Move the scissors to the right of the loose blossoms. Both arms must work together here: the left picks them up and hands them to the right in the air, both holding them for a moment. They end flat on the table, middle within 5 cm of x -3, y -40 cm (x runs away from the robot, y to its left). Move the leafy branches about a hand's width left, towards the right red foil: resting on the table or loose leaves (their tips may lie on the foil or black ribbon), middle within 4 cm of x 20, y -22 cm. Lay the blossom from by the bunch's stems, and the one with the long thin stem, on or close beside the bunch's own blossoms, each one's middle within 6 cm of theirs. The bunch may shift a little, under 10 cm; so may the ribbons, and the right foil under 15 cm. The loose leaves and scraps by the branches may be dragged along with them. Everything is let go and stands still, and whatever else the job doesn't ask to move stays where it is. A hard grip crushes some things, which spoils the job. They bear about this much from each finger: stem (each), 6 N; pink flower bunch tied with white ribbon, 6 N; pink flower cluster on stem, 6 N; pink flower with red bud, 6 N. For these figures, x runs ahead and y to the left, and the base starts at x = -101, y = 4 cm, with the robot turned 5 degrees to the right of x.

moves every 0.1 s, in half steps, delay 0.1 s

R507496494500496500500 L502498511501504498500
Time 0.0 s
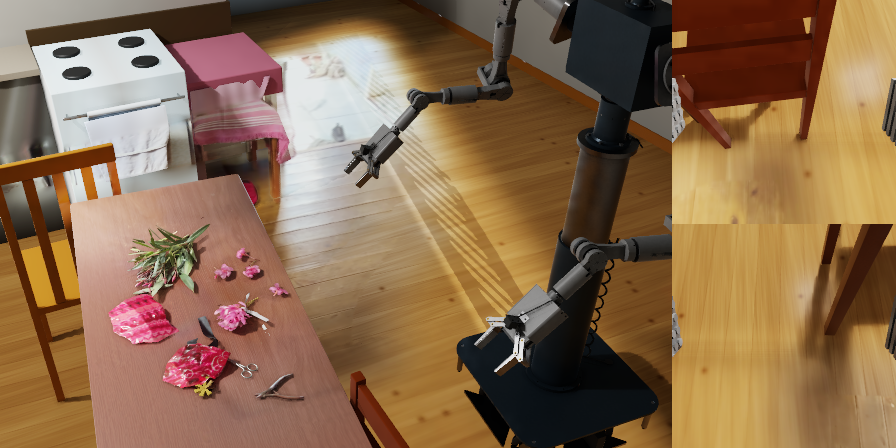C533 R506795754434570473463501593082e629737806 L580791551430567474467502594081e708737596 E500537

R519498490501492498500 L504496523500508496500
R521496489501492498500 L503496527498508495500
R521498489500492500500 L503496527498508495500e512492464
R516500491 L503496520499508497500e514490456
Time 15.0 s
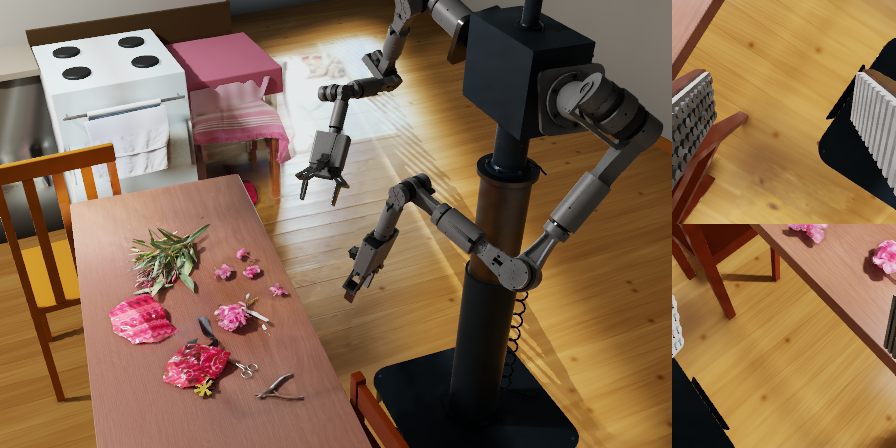C533 R482769678477571433405500532082e537726796 L508780598475595518558500581060e586722544 E500537

B518502500
B518502500
B518502500
B518502500
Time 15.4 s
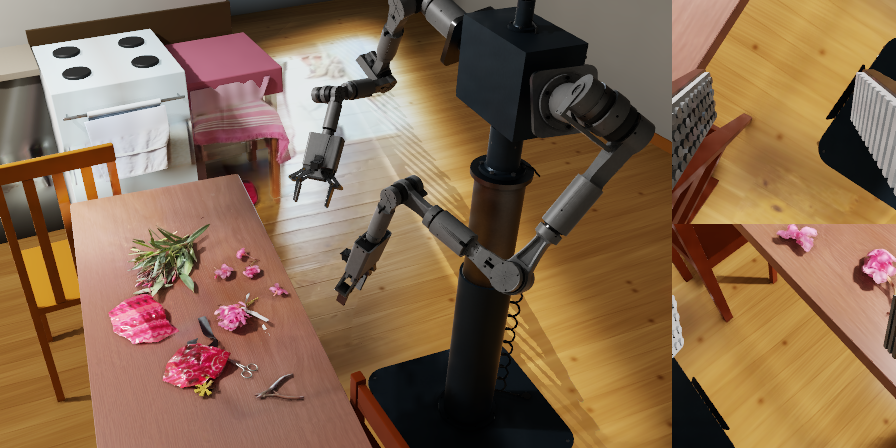C533 R477769676477571433405500532082e533726793 L503780596475595518558500581060e582722541 E500537

B517502500
B517502500
B517502500
B518502500
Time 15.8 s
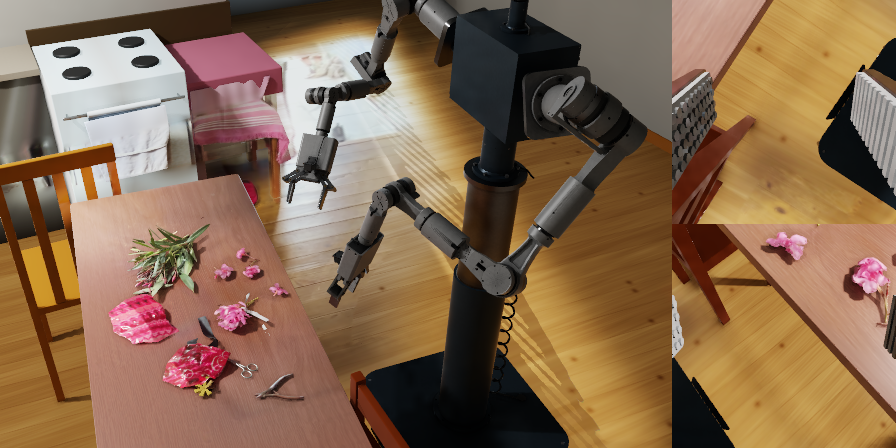C533 R473769674477571433405500532082e529726791 L499780594475595518558500581060e578722539 E500537

B518502500
B518502500
B518503500
B518503500
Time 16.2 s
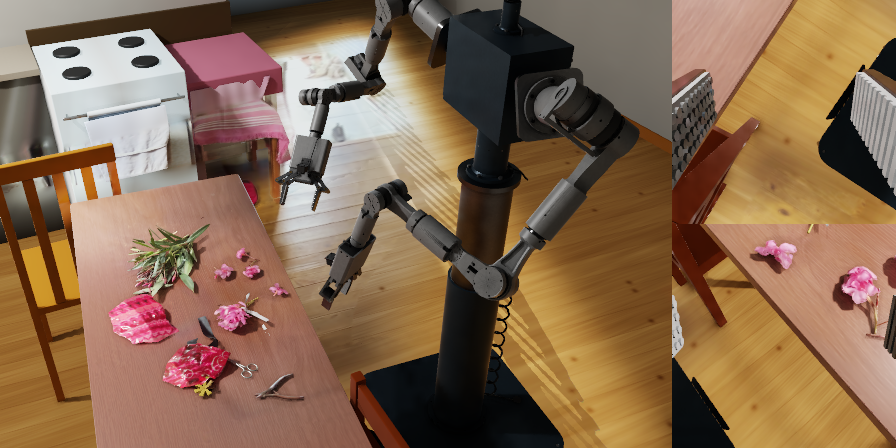C533 R468769672477571433405500532082e524726789 L495780592475595518558500581060e573722537 E500537

B518503500
B518502500
B518502500
B517502500
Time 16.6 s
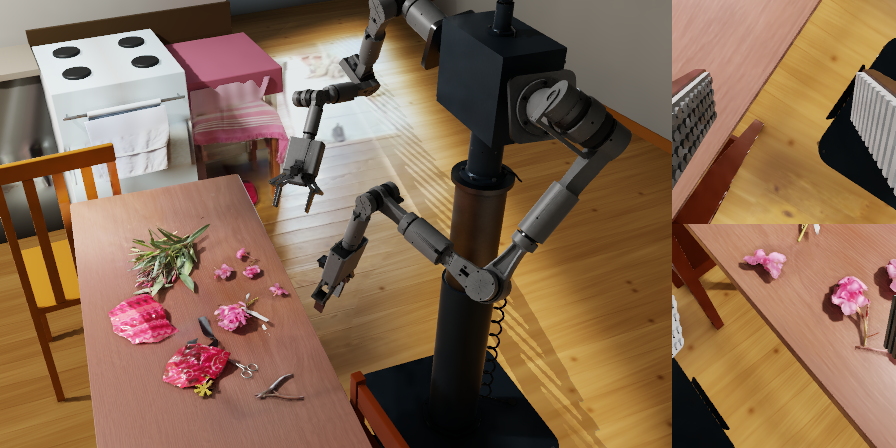C533 R464769669477571433405500532082e520726787 L490780589475595518558500581060e569722535 E500537

B517502500
B517502500
B518502500
B518502500
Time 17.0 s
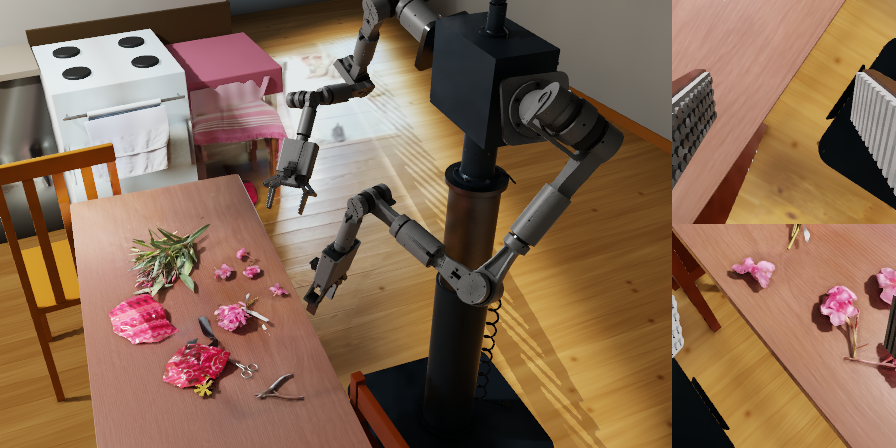C533 R460769667477571433405500532082e515726785 L486780587475595518558500581060e564722533 E500537

B518502500
B518502500
B518502500
B518502500
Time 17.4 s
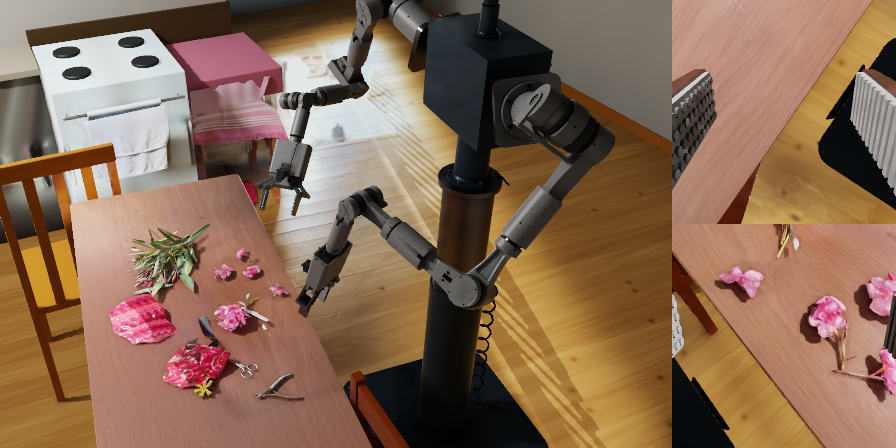C533 R455769665477571433405500532082e511726782 L481780585475595518558500581060e560722530 E500537

B518502500
B518502500
B518502500
B518503500
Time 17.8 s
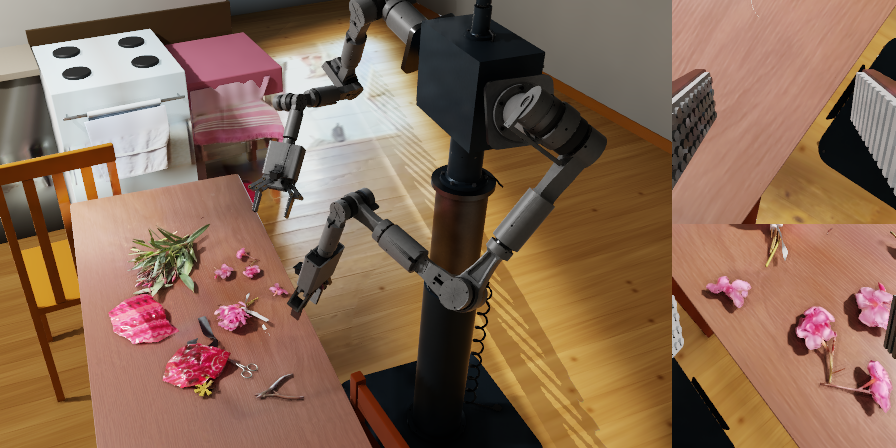C533 R450769663477571433405500532082e506726780 L477780583475595518558500581060e555722528 E500537

B517503500
B517503500
B517502500
B518502500
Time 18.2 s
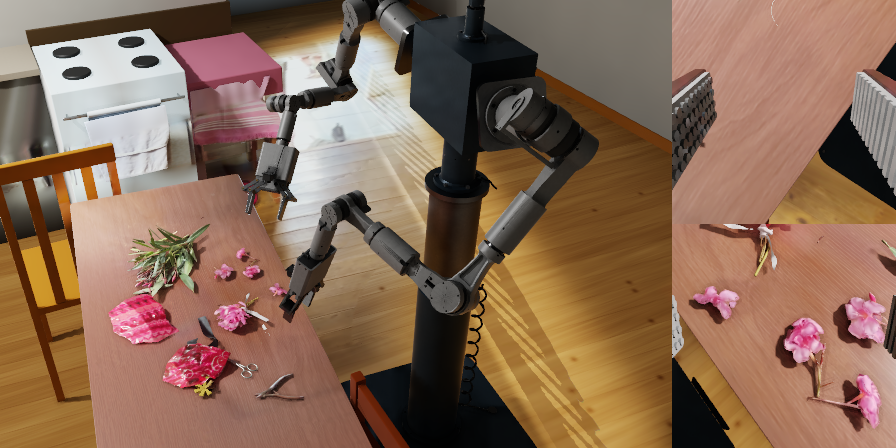C533 R446769660477571433405500532082e502726778 L473780581475595518558500581060e551722526 E500537

B518502500
B518502500
B518502500
B518502500
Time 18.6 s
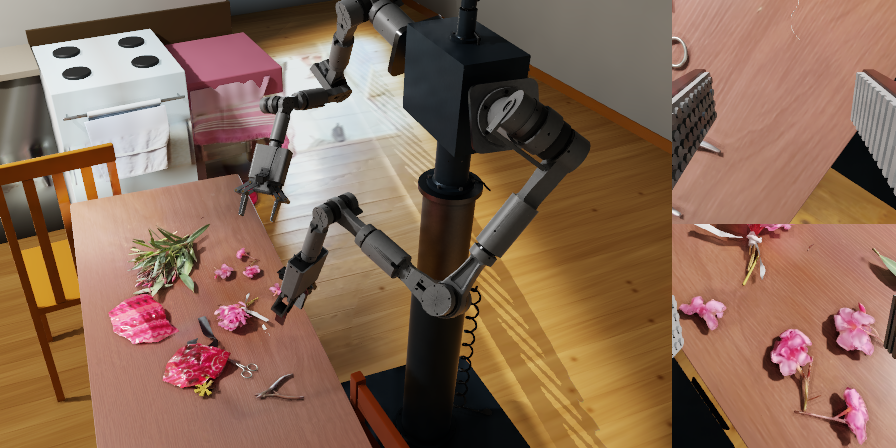C533 R442769658477571433405500532082e498726776 L468780579475595518558500581060e547722524 E500537

B518502500
B518502500
B518502500
B518502500
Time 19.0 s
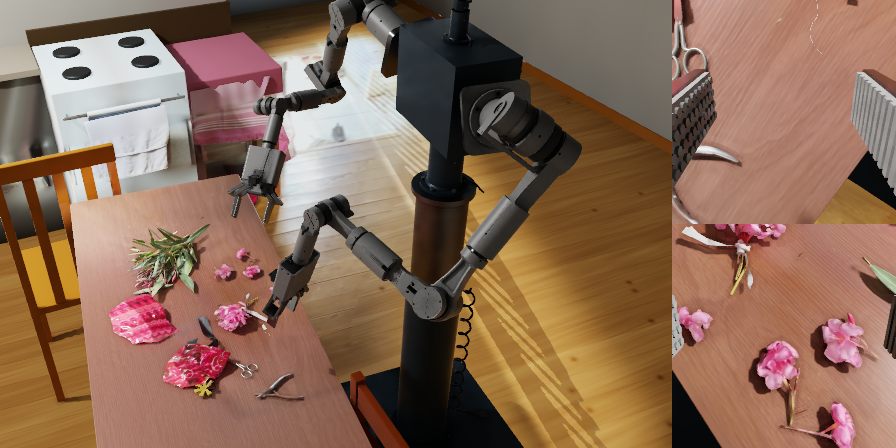C533 R437769656477571433405500532082e493726774 L464780576475595518558500581060e542722522 E500537

B518502500
B517502500
B517502500
B517502500
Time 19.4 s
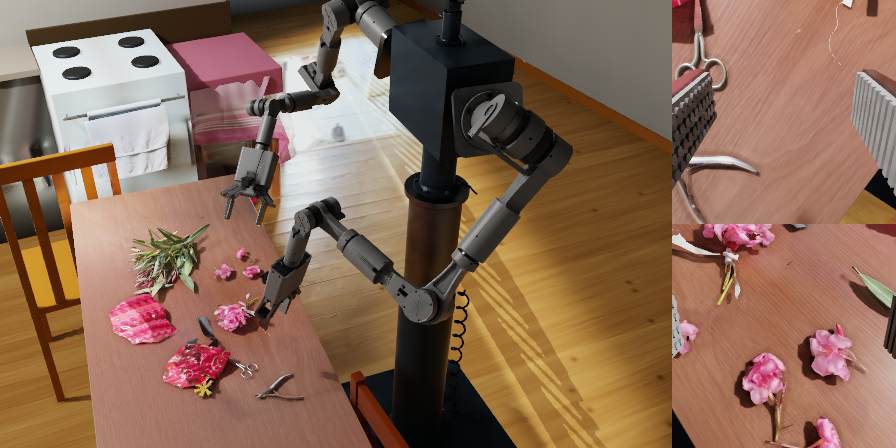C533 R433769654477571433405500532082e489726772 L459780574475595518558500581060e538722519 E500537

B518503500
B518503500
B518503500
B518502500
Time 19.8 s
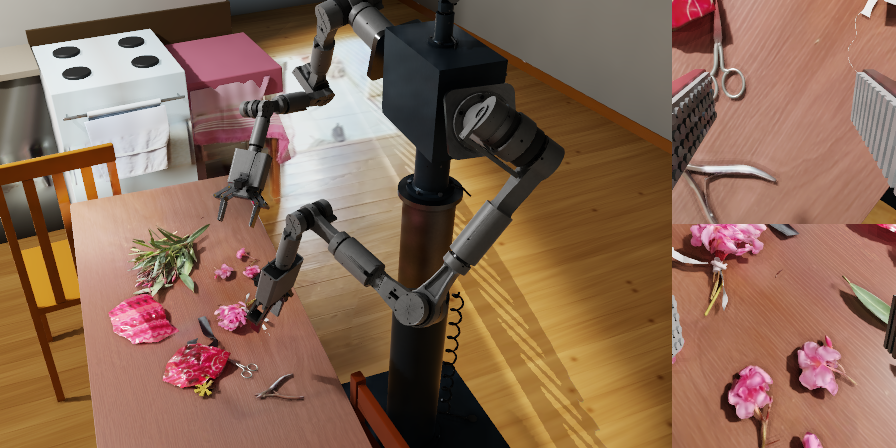C533 R428769652477571433405500532082e484726769 L455780572475595518558500581060e533722517 E500537

B518502500
B518502500
B518502500
B518502500
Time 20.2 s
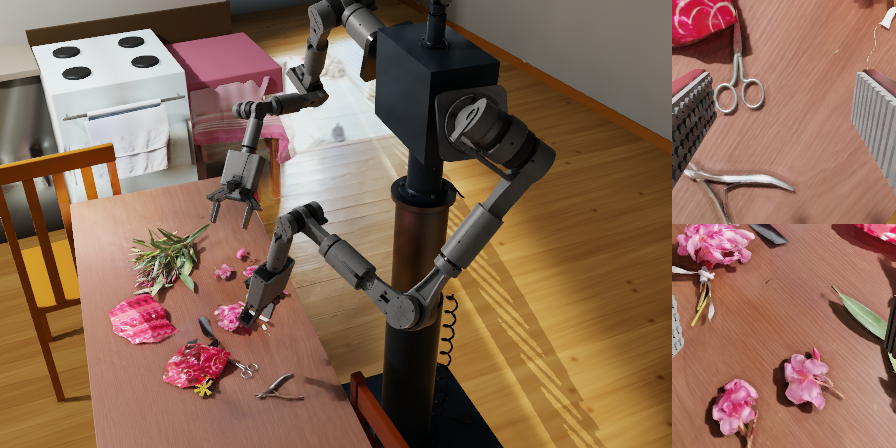C533 R424769649477571433405500532082e480726767 L450780570475595518558500581060e529722515 E500537

B518502500
B518502500
B518502500
B517502500
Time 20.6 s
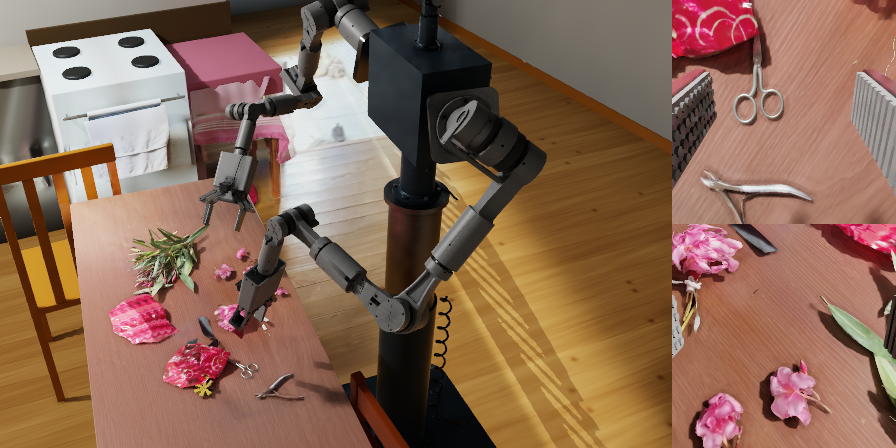C533 R419769647477571433405500532082e476726765 L446780568475595518558500581060e525722513 E500537

B512502500
B507501500
hold
hold
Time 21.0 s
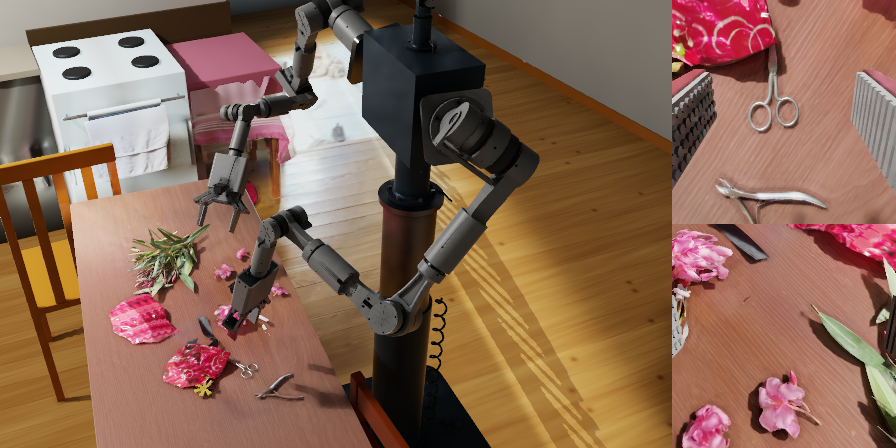C533 R417769646477571433405500532082e472725764 L443780566475595518558500581060e521722512 E500537

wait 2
R500500494500492500500 L497512501497500497500
R500502489500486500500 L496524499494500493500
R500502489500486500500 L496524499496500494500
R500500489500488500500 L496522500496500494493
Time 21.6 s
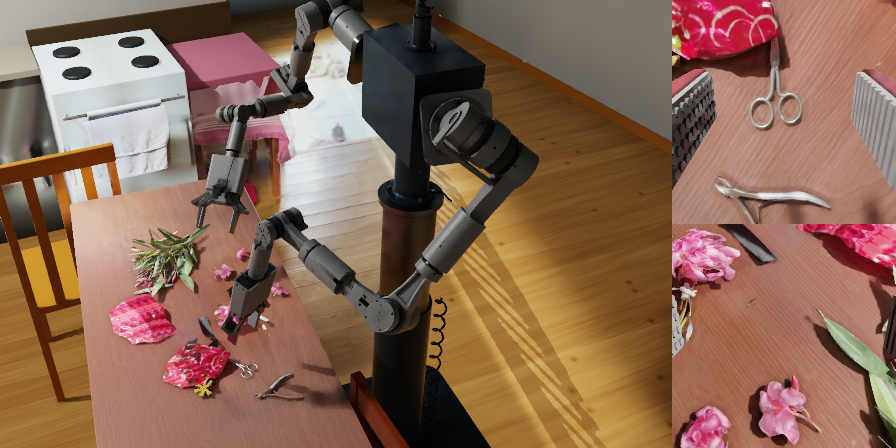C533 R417770644483571431403500524082e468724764 L443784566478596516558500581060e519721514 E500537

R497500490500488500500 L496526500495500492493
R499502491500488500500 L495526502495500492495
R499502491499488502500 L496522500496500494500e477486504
R499502491499488502500 L496520500496500494500e479486498
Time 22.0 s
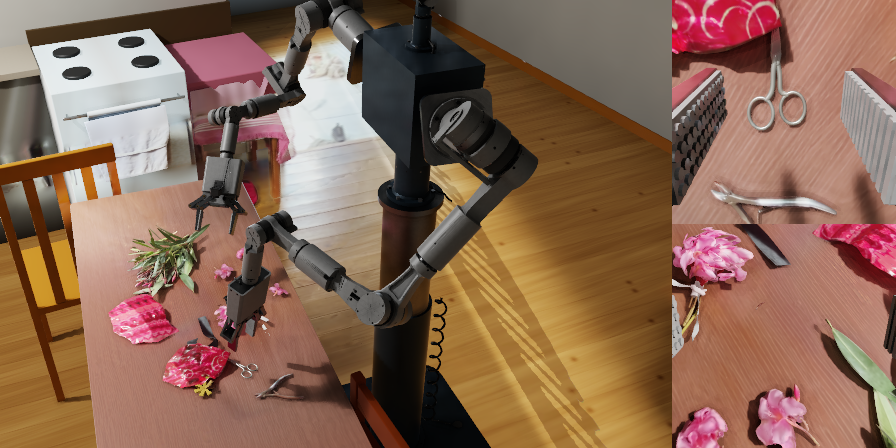C533 R417770642489570430401499515082e463722764 L443790567484598513558499581051e516720516 E500537

R500502496 L497512497
R498500495500496500500e478490500 L497512497497500497496
R500500494500492500500e474486501 L497516501
R500502496502492501500 L497514501497500497500
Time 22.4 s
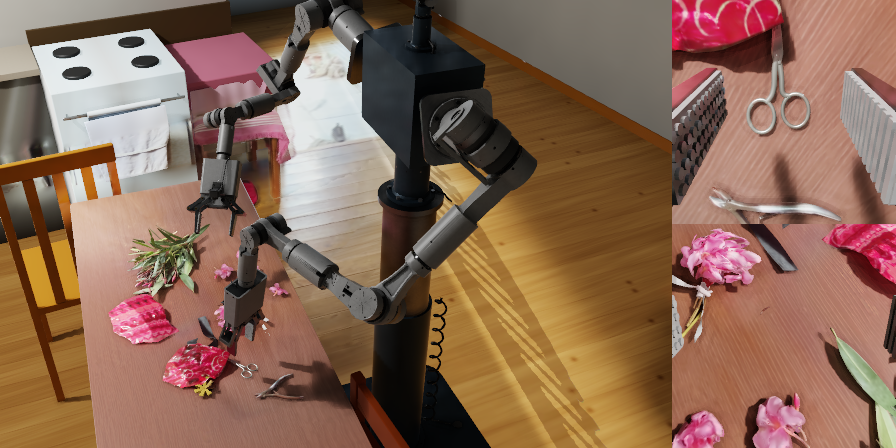C533 R417770641493570429400499510082e459721763 L442793566486599510558500581048e513718517 E500537

R498502493500494500500 L498514499498500495500e482488502
R498500493500492500500 L496512500497500497500e481486499
R500500496500494500500 L495510496
R500500496500496500500 L498510499497500497500
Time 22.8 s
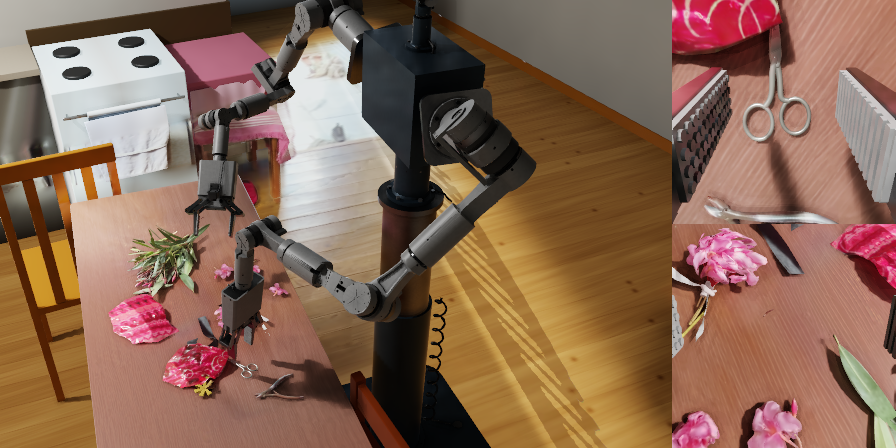C533 R417770639496570429400499505082e456720762 L441796566489599508558500581047e510717518 E500537

R500502496500496500500 L500508500
R500500496500494500500 L497506501
L498508499499500497500
R499500497500496500500 L500508500e484486498
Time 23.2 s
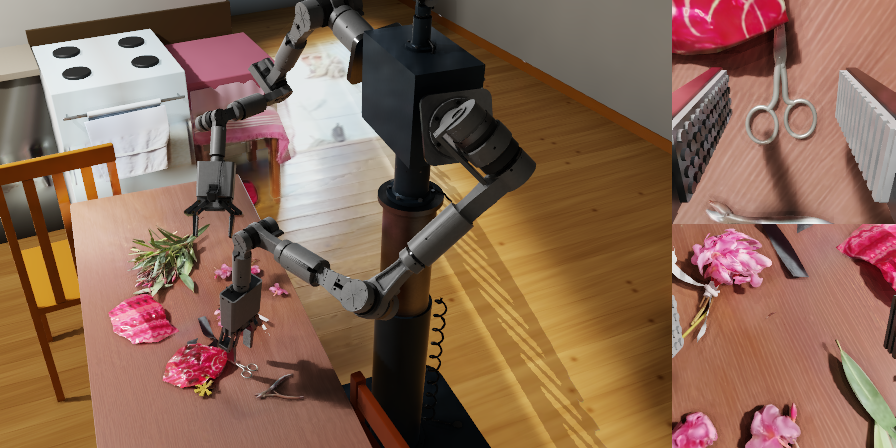C533 R417770638498570429400499502082e454719761 L441798566491599507558500581047e509716519 E500537

R500500496 L497506501499500497500e484486496
R499500497500496500500 L498506495
R501500496e485492501 L498508499496500499500
R500500496500496500500 L497508501
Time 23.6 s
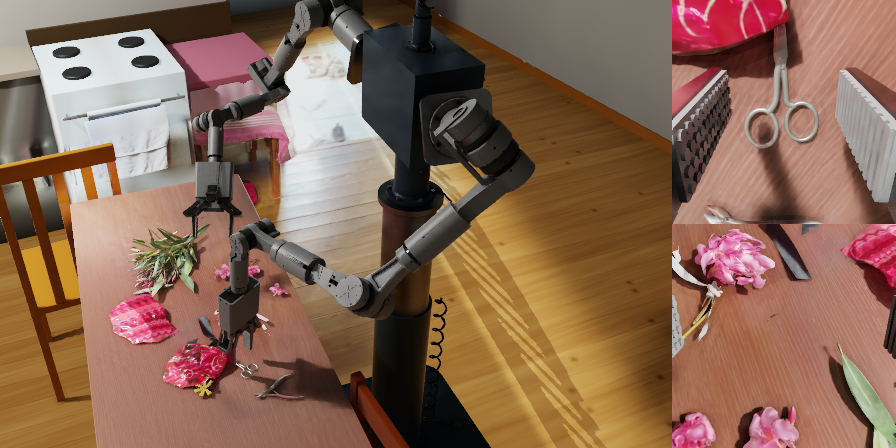C533 R417771638501570429400499498082e452718761 L441800566493600505558500581047e506714520 E500537

L497506501499500497500
R499500497500496500500 L498506499e485488499
R500500496500494500500 L498508499499500497500e486486497
L499504497
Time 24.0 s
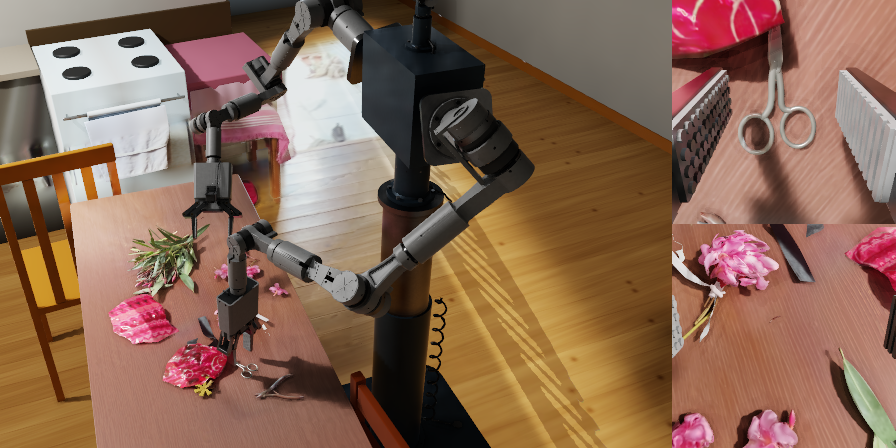C533 R417771637503570429400500495082e450717760 L441801566495600505558499581047e505713521 E500537

hold
hold
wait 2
R503502493500494500500 L499506502500500500495
R505504487500488500500 L499510502500500500495
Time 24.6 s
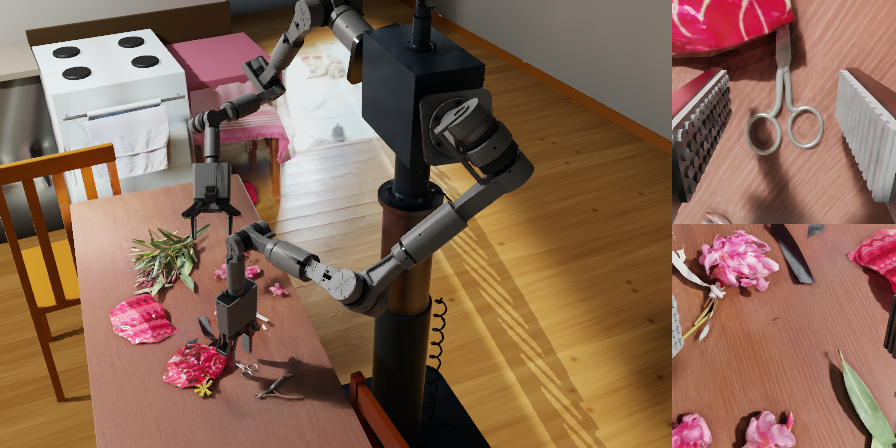C533 R417771636505570429400499493082e449717759 L440802566495600504558500581046e504712521 E500537

R502502484500488500500 L499510502499500502491
R501500485500490500500 L499508502499500502491
R503500486500492500500 L499506502500500500491
R503502486500492500500 L499508502500500500491e491490495
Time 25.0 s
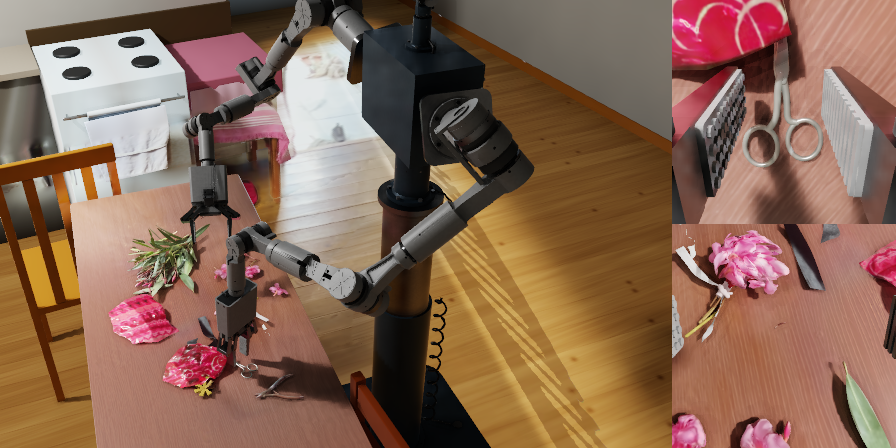C533 R418772634510571430401499485082e445717756 L439803567494600504558501581031e504712522 E500537

R502500488500492500500 L500506500500500500494e492490493
R502500490500492500500 L500504496
R502500490499494502500 L498504499
R501500492500494500500 L500504500
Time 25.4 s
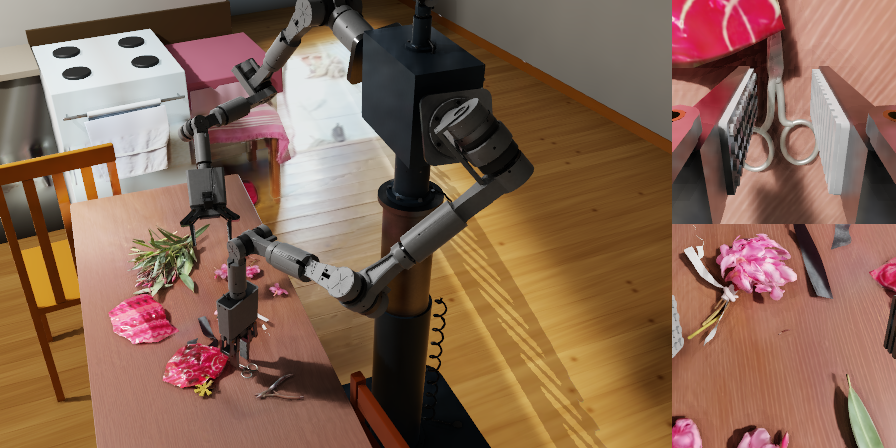C533 R419772631514571431402499479082e443716753 L440805567494600504558500581024e503712521 E500537

R500500494 L500504500
R498500493500498500500 L500506500
R502500494500496500500 L502508501e493492495
R502500494500496500500 L502508501e493492495
